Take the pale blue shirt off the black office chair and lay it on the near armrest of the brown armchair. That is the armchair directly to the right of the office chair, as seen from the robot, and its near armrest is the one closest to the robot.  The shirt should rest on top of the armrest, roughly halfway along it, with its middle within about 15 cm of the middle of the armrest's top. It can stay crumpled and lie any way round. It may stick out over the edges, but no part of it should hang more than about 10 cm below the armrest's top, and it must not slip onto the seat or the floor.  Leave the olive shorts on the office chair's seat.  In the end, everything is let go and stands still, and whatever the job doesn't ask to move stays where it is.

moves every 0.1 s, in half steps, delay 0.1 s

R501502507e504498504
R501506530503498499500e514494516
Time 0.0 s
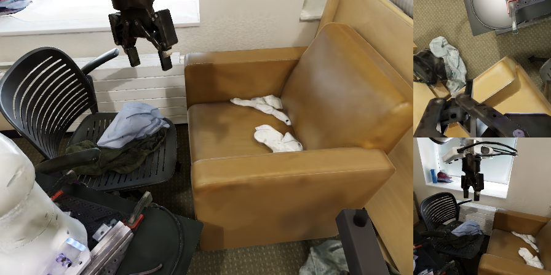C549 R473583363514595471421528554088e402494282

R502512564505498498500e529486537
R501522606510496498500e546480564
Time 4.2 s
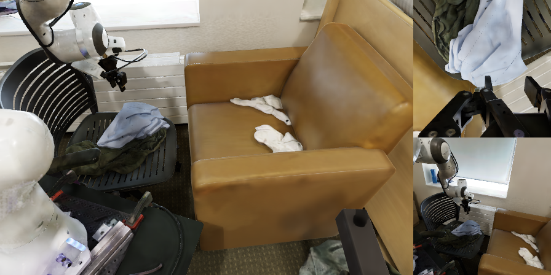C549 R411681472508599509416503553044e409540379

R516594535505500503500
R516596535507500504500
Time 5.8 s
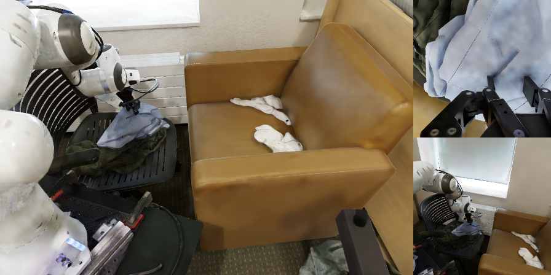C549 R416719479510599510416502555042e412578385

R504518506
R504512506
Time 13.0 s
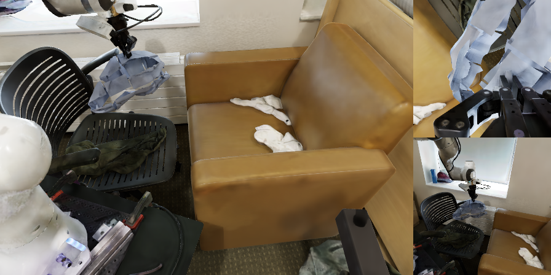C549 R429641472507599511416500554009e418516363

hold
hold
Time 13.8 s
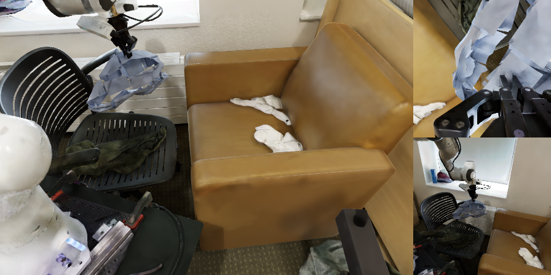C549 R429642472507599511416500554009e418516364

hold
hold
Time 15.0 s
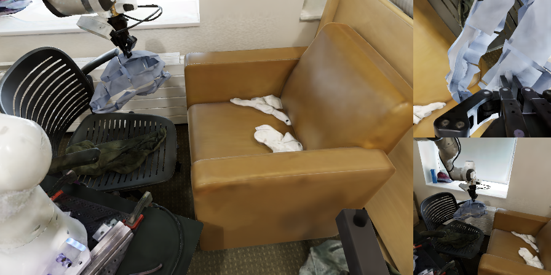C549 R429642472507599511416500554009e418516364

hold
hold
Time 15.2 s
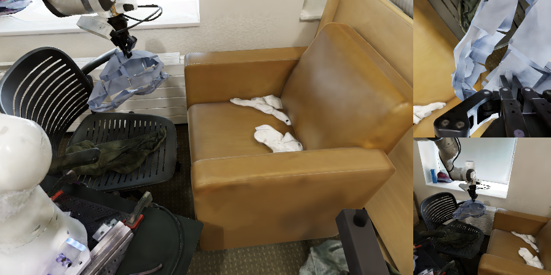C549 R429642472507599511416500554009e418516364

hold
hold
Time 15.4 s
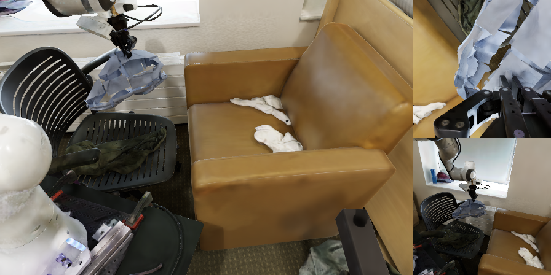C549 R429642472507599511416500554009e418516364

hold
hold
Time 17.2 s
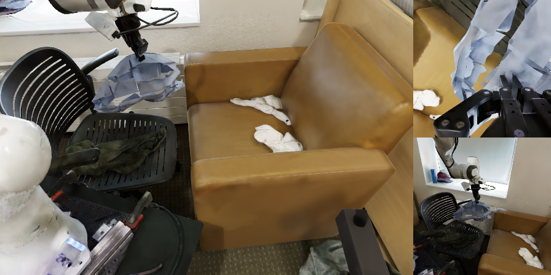C549 R446632452510599509433500574009e420504349

R535456426503522504491
R541454418503524504491
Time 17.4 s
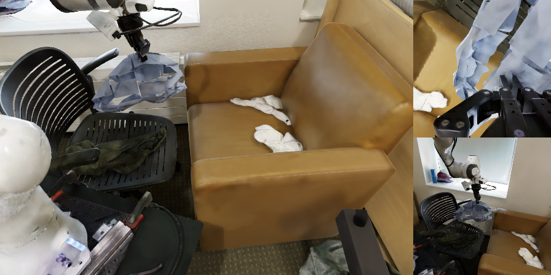C549 R449630448510599508436500577009e421502345

R533460429503520504491
R535458426503520504491
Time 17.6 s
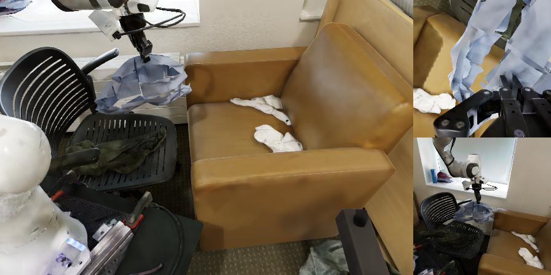C549 R452628443510599508441499581009e421499342

R537458422501522503491
R542456416501524503491
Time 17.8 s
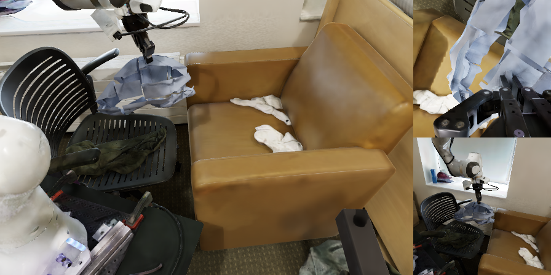C549 R454626440510599508444499583009e421498339

R533462429501518503491
R536462424501518503491
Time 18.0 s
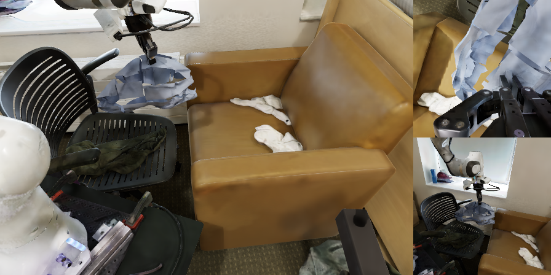C549 R459624435510599508451498587009e422496334

R540464420499520502491
R547464412499524502491
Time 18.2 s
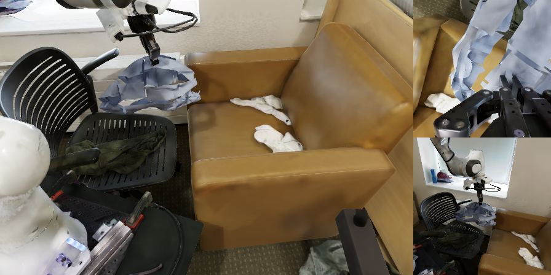C549 R462622430510599508455497589009e422495330

R538468425497518501491
R540468421497518501491
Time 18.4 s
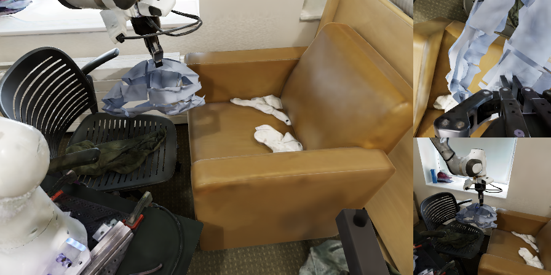C549 R465621426509599508460496592009e422493327

R542470416497520501491
R550472409497524501491
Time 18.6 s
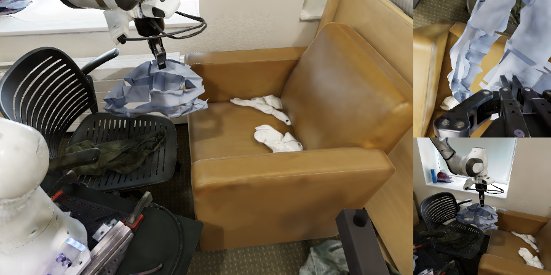C549 R468619421509599508465496594009e423493323

R541474422497518501491
R542478421498518499491
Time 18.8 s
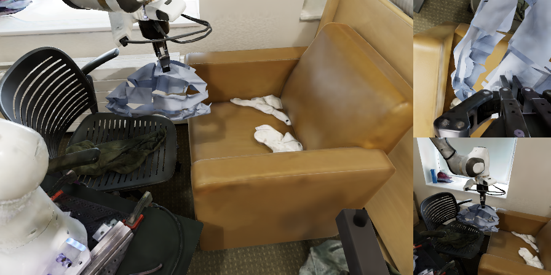C549 R472619416509599507471495596009e423492320

R544480417498520499491
R550484409498522499491
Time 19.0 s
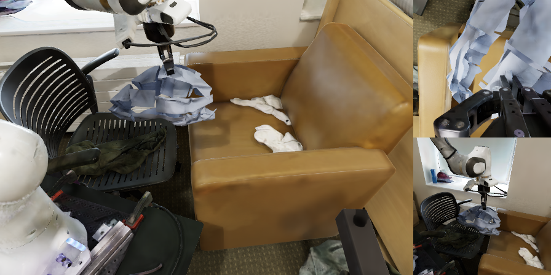C549 R475618413508599507474495597009e423491318

R540484424498518499491
R540488424498518499491
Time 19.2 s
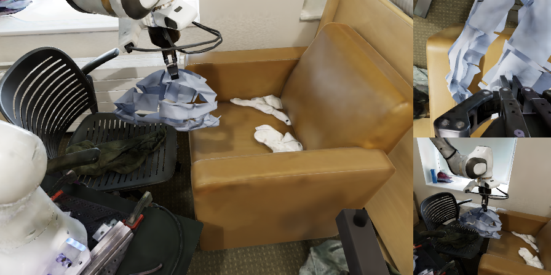C549 R479618406509599507481495598009e423491314

R543492423498520499491
R549496415498522499491
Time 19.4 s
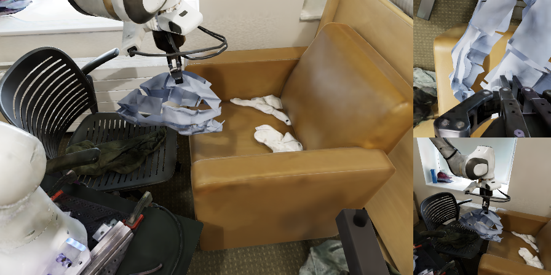C549 R482618401508599506486495599009e424491312

R542494429498518499491
R545498429498518499491
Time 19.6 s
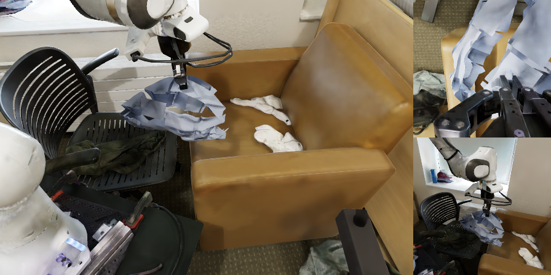C549 R486619396508600505492496600009e424490310

R548500430501520498491
R557504423501522498491
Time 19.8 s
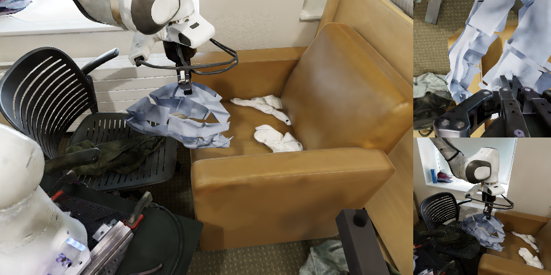C549 R489620391508600504497496600009e424490309

R547502438501516498491
R553508444502516496491
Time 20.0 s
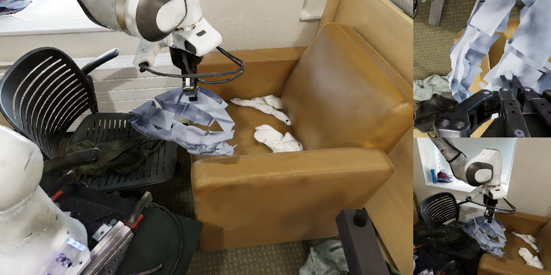C549 R493621386507600504503496600009e425490308

R559514449500518496491
R570524446499520497491
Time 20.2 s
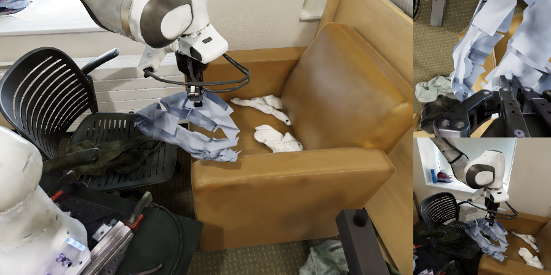C549 R496622382507600504508496600009e425490308

R560522456499516497491
R566532466499510497491
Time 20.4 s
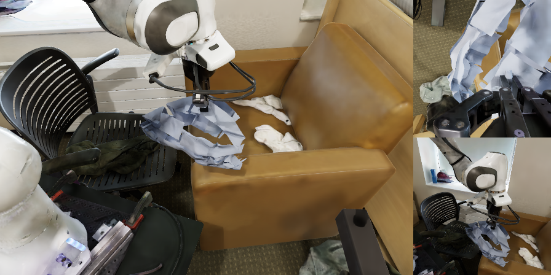C549 R500623378508600503513496599009e426491309

R573540476
R584548480
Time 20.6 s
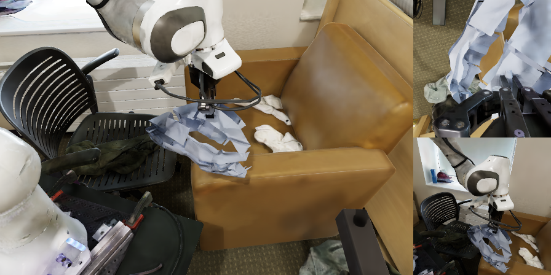C549 R504626375508600503517495598009e428491310

R577540485
R586540490496494498491
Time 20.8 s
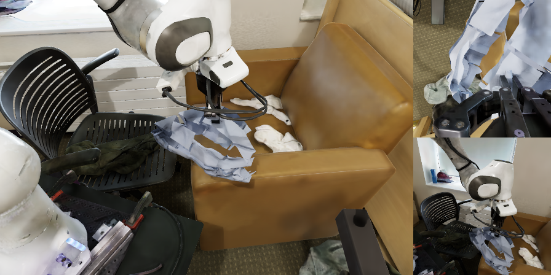C549 R508629373508600504518495598009e430492314

R591540497496494498491
R601542499499494497491
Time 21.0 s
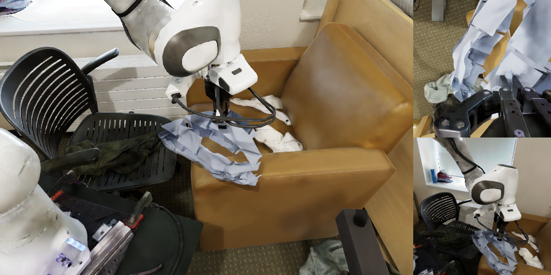C549 R512632372508600504518495598009e432493319

R588536499499494497491
R589536505498494499491
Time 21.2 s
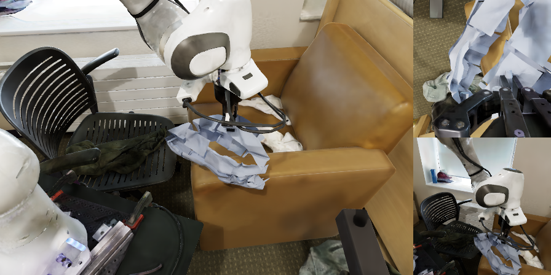C549 R518635371508600504518495598009e435495324

R592536513498494499491
R600538519498494499491
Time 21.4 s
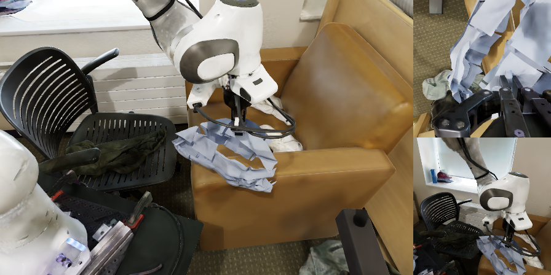C549 R524637371508600503518495598009e438497328

R585532518498494499491
R587536519499494502491
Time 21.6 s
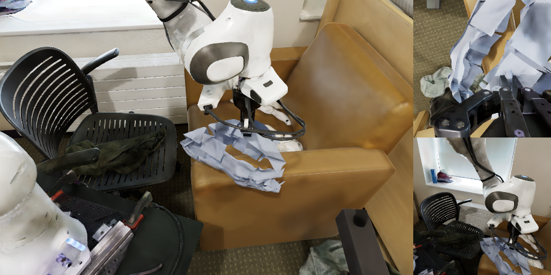C549 R530639371509600503518495598009e442500333

R588538522499494502491
R596540524500494504491
